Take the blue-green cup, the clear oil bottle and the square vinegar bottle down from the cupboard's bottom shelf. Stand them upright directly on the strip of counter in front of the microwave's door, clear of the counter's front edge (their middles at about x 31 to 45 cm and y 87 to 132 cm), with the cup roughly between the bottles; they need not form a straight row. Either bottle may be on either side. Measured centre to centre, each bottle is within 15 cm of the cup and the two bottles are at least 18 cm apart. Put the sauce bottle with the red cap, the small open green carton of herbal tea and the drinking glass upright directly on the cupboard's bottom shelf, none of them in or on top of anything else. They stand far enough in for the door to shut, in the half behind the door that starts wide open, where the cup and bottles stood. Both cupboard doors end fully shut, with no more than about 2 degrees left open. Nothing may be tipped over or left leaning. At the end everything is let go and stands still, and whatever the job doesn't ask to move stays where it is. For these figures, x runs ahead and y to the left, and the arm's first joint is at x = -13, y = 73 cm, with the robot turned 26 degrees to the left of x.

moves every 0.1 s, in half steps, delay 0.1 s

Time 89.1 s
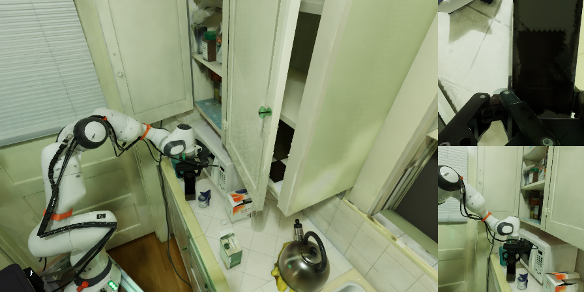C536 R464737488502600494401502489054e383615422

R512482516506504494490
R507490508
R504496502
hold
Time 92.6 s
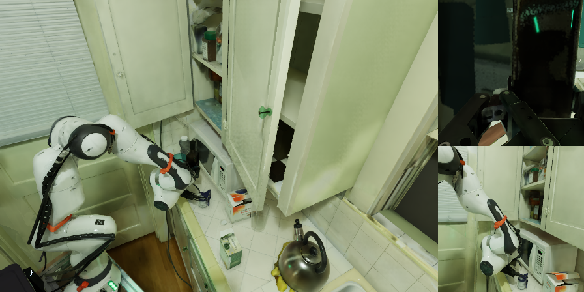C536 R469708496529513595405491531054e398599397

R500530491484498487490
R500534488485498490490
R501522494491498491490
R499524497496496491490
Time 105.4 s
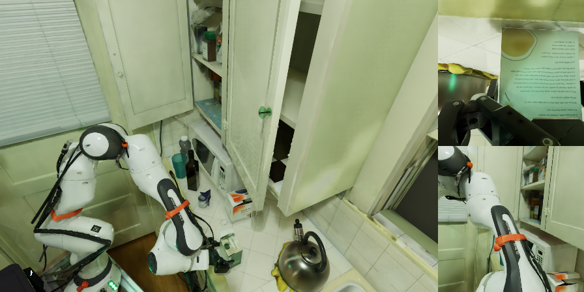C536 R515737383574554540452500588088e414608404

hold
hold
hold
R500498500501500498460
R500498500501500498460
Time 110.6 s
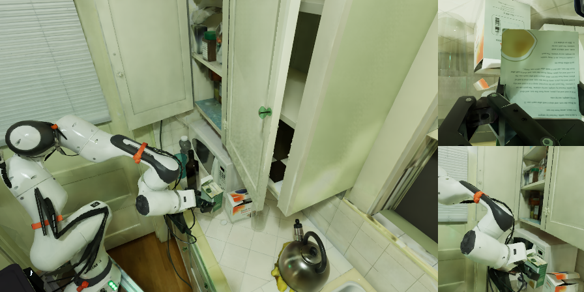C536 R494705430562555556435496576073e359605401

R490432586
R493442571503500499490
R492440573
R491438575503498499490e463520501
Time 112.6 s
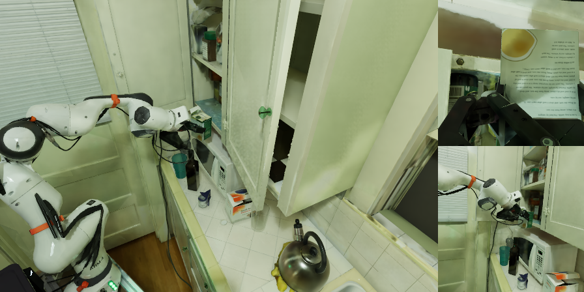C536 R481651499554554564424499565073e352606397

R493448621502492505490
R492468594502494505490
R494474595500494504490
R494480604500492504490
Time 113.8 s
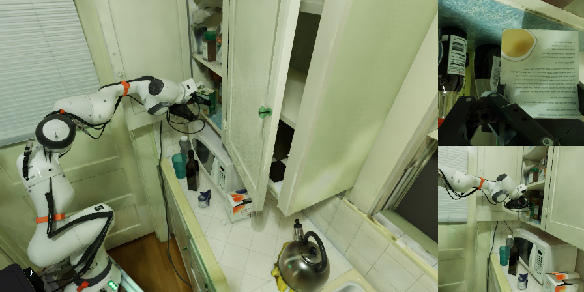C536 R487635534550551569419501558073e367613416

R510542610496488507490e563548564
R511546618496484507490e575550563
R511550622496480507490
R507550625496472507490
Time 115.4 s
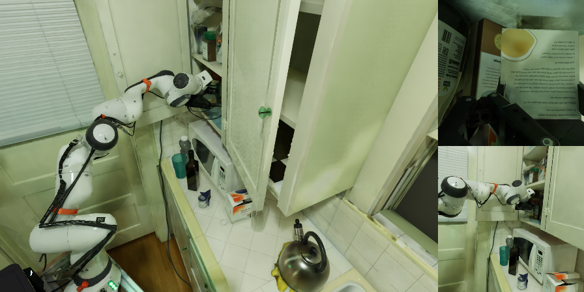C536 R493638565533550580407504536073e392627431

R484582521496492511490
R484580521495494513490
R487578520495494513490
R488574518495496513490
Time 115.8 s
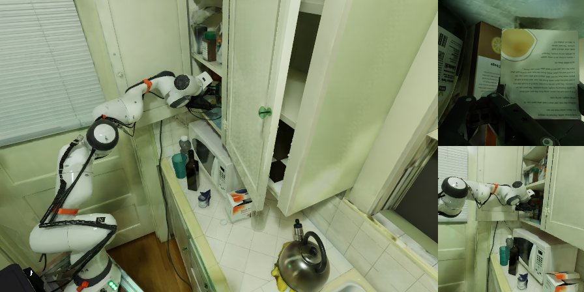C536 R492639566532550580406504535073e392627431

R488572518495496513490
R488572518495496513490
R488572518495496513490
R490564515494496511490
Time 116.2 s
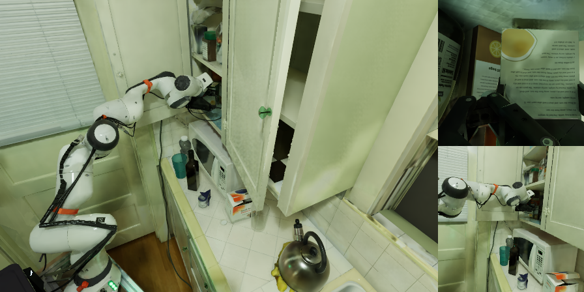C536 R492641567531551580406503534073e393627431

R494542511496498507490
R496518507
R495508504
R495508504
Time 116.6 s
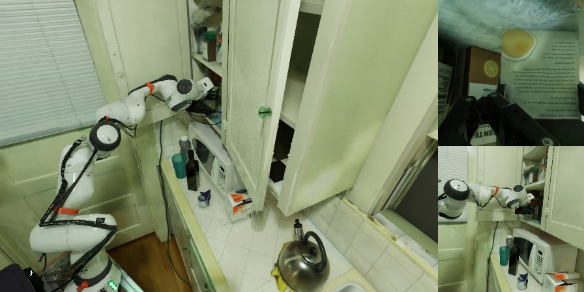C536 R491647568529553579406500534073e393629432

R495508504
R495506504
R495506504
R496506503
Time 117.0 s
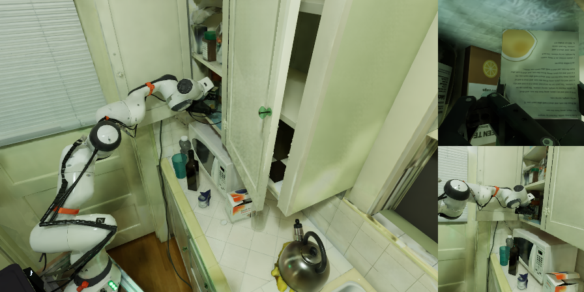C536 R491647568528554580406500533073e394629432

R496506503
R499506502
R499506502
R500506500
R500506500
R500506500
R500506500
R500506500
R500506500
R500506500500500500516
R500506500500500500515
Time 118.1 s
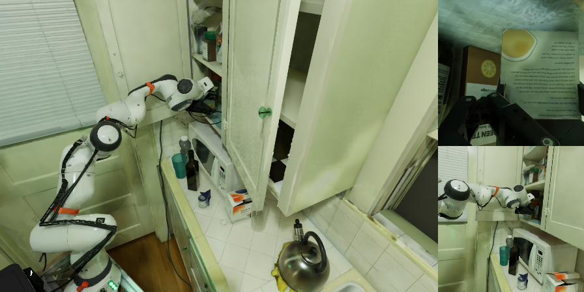C536 R491647568528554580406500533073e394630433

R500506500500500500515
R504498497501502498509
R498478467506500497500
R489462441512498495500
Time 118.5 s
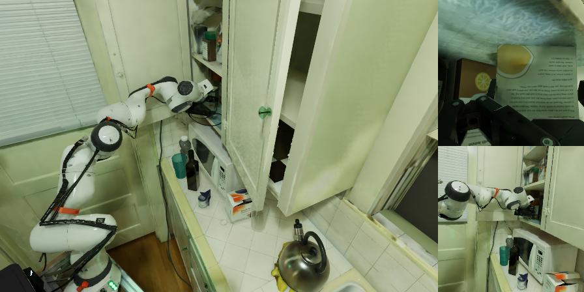C536 R490651569526555579405499532088e393629432

R477458412515496492500
R465462392517496493500
R463474405514496496500
R458488397512494502500
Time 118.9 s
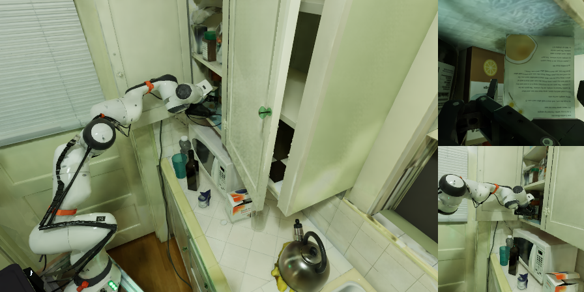C536 R489646562527549583405500531088e389623428

R456496392511492506500
R464502403509492505500
R462508395509490512460e506404385
R460514389511490517460e520406372
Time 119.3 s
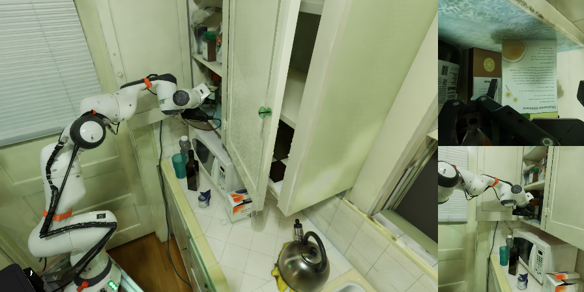C536 R485644551523545587404496527085e386611417

R456518380513488523460
R456516401513488518460
R452516399510488519466
R452520396510488519476
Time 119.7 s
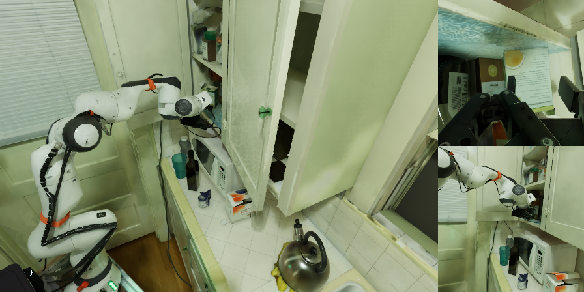C536 R484645540517542589404487525048e389603405

R453524390509488521486
R460524403507490517500
R465526397503492515500
R470528392502494513500
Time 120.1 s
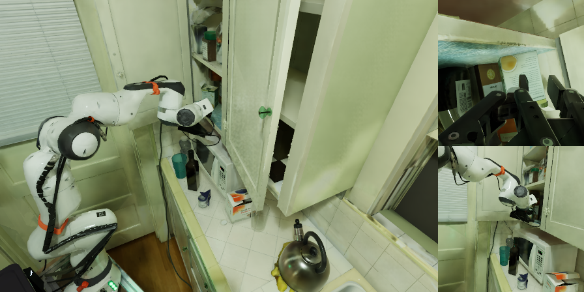C536 R481646527509539592405475520029e395596389

R472530384500496512500
R470528404501496510500
R470524404501498510500
R473522399501500507500
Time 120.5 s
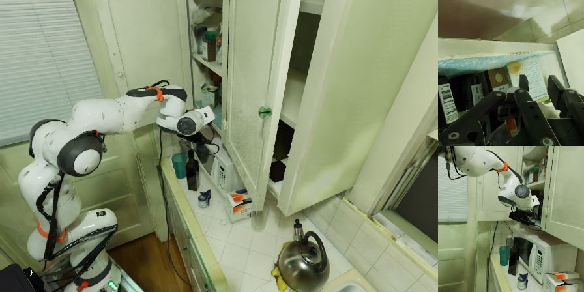C536 R481647514508539592407470521029e402593373

R480524391497502505500
R479522409499502506500e531510385
R484520407497504505500
R492522402495508502500
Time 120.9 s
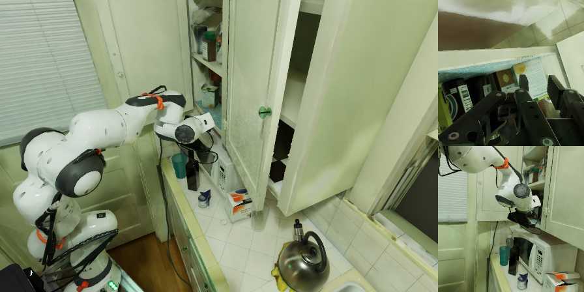C536 R482648502510539592409467524029e406594359

R497524396491510500500
R492524414493508501500
R498522412491510500500
R504524409490514497500
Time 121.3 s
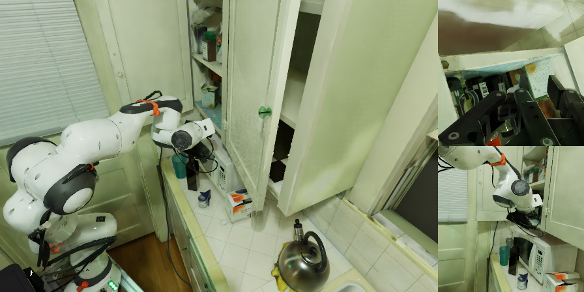C536 R485648490515541590410468530029e404594349

R511524401489518496500
R503524420490514497500
R506522417489516496500
R511522413487518495500
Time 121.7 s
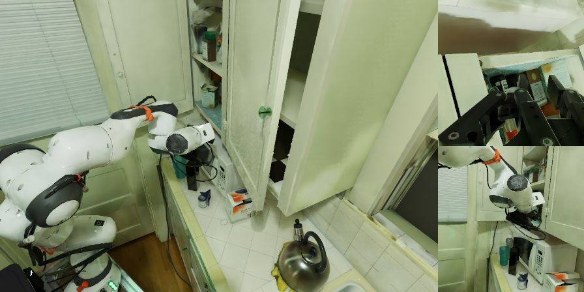C536 R489649479522544587412470538029e400595344

R518524405485520494500
R511522422488516493500
R512522420487518495500
R514520416487520495500
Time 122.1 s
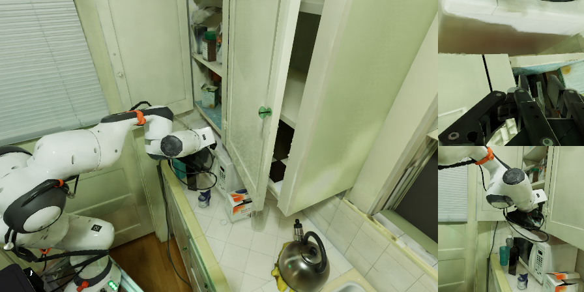C536 R494649468531549582416474547029e393594341

R519520406485522494500
R512520424487518495500
R513518421487518495500
R515516417487518495500
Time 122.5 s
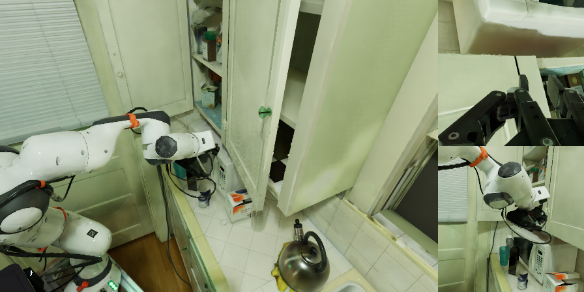C536 R499650456541553574422479558029e385594341

R520516409484522496500
R512516424489516496500
R510516423488516498500
R513516423488518498500
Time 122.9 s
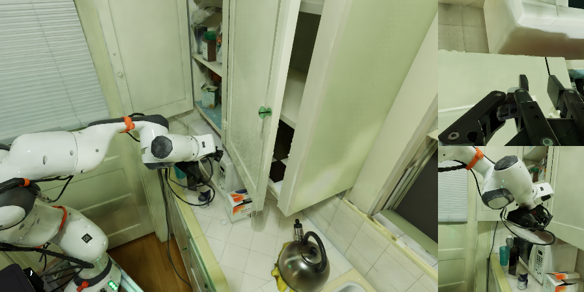C536 R505650444549557566428484568029e379594343

R518514412485520499500
R509514430487516500500
R511514429486516501500
R513514425486516501500
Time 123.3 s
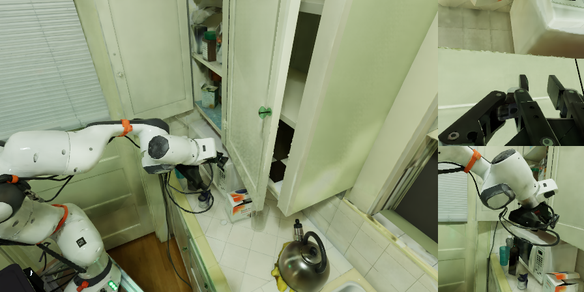C536 R510650433557560557436489576029e374593347

R521514416485520503500
R515514431487516502500
R518514430486516504500
R522512430485518503500
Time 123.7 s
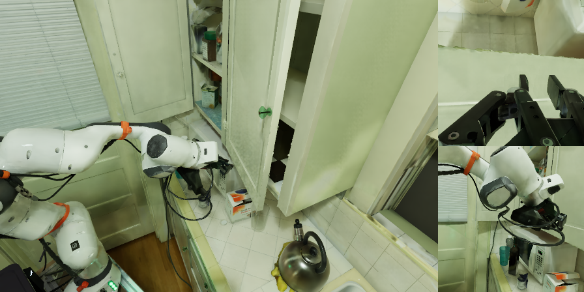C536 R515650422562563547444493583029e370593351

R522512439486516504500
R524510447487514502500
R526510457489510503500
R524508465489508503500
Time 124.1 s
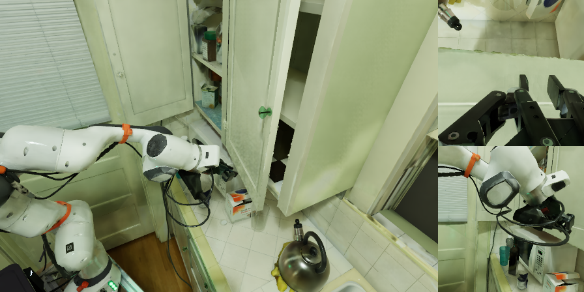C536 R519651413565565539451496587029e369593354

R522508471491506504500
R525506479494504503500
R526504485495502502500
R529504493
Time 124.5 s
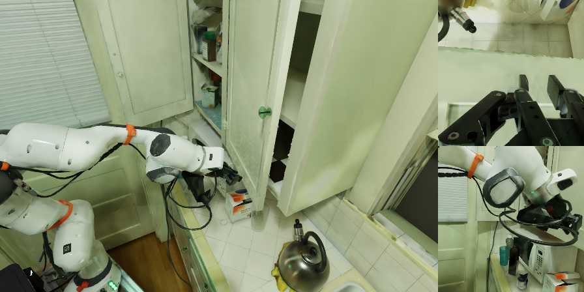C536 R523651408566567534455498589029e371592357

R533504498
R544504508
R551504514
R544506515
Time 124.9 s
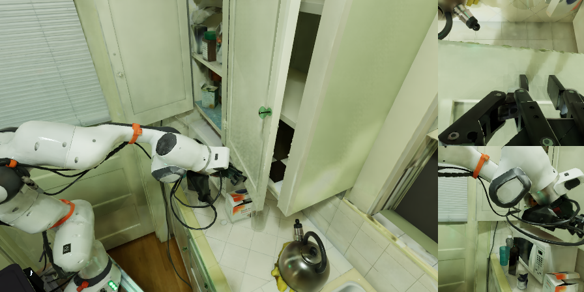C536 R528651408566567533456499590029e375592359

R543506517
R539504517
R533502518
R529502518
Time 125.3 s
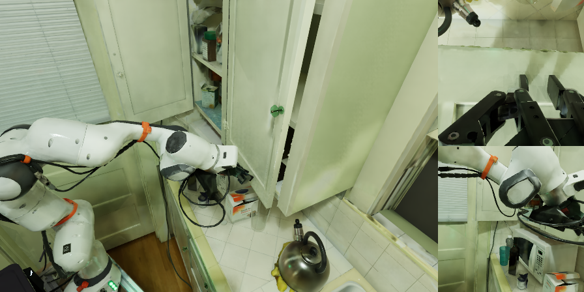C536 R533652410566568533456499590029e381591361

R521502516
R519502515
R517502514
R518502517
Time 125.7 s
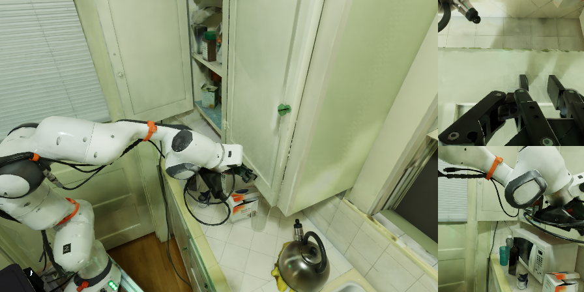C536 R537652411566568533456499590029e384591362

R516504516
R513504514
R508502511
R504500509
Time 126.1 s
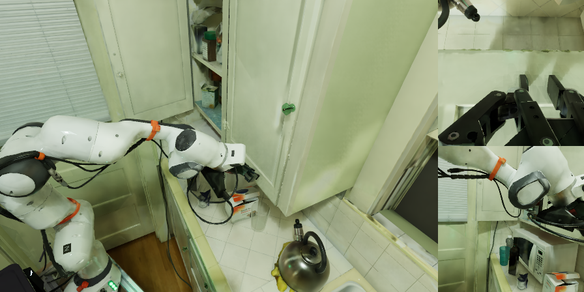C536 R539652412565568533456499590029e386591363

R501500507
R501500507
R499500506
R499500506
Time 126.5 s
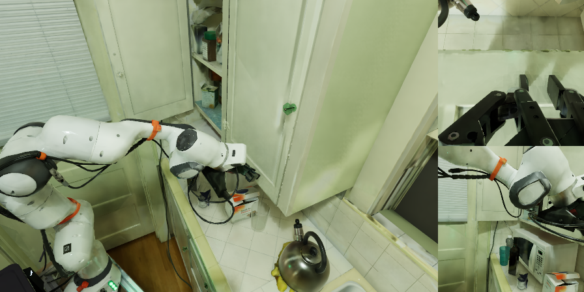C536 R539652413565568533456499590029e387591363

hold
hold
hold
hold
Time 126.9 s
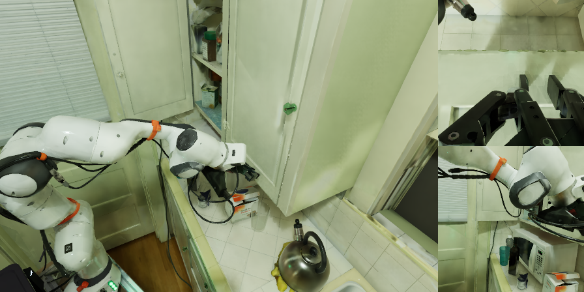C536 R538652414565568534455499589029e387591363

hold
hold
hold
hold
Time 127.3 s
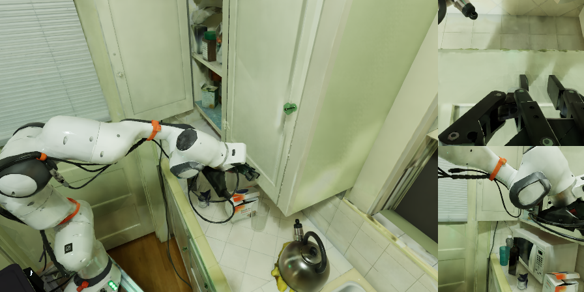C536 R539652413565568533455500589029e387591362

hold
R480516491498492504500
R460528485496482507500
R451554478499474511500
R441574475501468514500
R446560482504474514500
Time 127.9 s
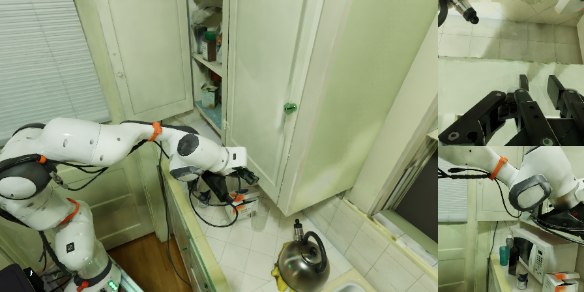C536 R537657411562570536448502586029e388591361

R457564488507474513540
R467570493510474515540
R476582494512472516540
R484564496509480512540
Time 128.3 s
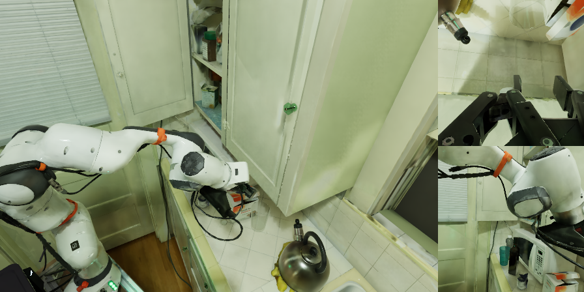C536 R534667407553573543438499579047e390591358

R494568499509482509536
R498570504511480508526
R503580504512478507516
R507560504511482506507
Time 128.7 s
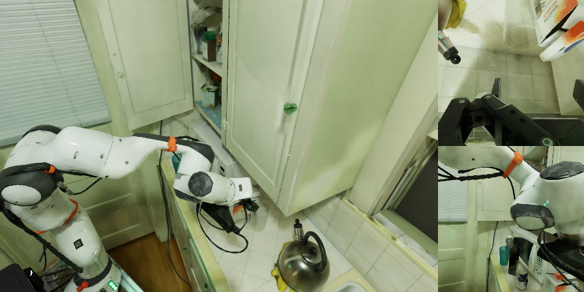C536 R532681404545574550430493571089e396592359

R514560503511484501500
R516564509512482500500
R519574508514480499500
R517558507513484498500
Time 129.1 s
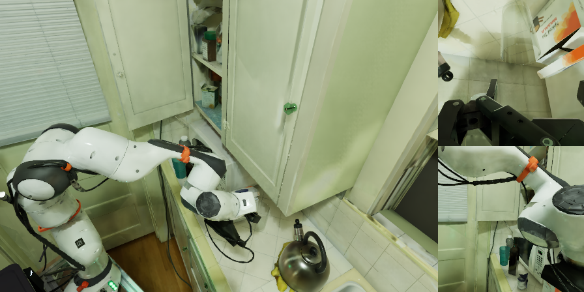C536 R533691402541573555425492566088e402593363

R522562505512484495500
R524564511514484492500
R526564512515484490500
R530574507517484486500
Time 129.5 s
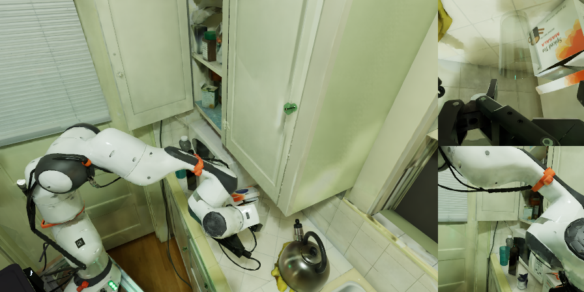C536 R535702402538570561420491559088e411595370

R533578507518484484500
R534574505518486484500
R534566505518488484500
R533554507518488484500e573544517
